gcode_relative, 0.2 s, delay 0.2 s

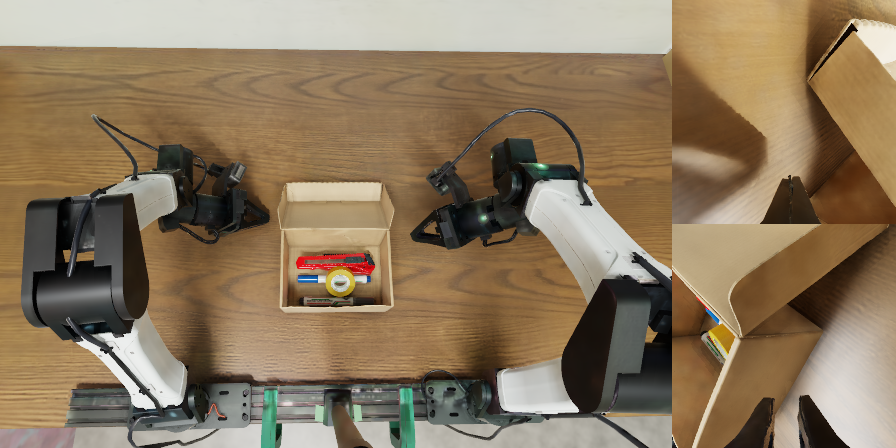R 280 -143 107, 0 69 -72, 43 -65 -62, 12. L 337 144 24, 9 -78 -62, -2 -62 78, 0. Camera 60 29 788, 33 -4 -94, -1 -100 3

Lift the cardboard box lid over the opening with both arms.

T1 G91 G1 X13.4 Y2.9 Z-17.6 A2.2 B4.0 C-6.2 S0.0
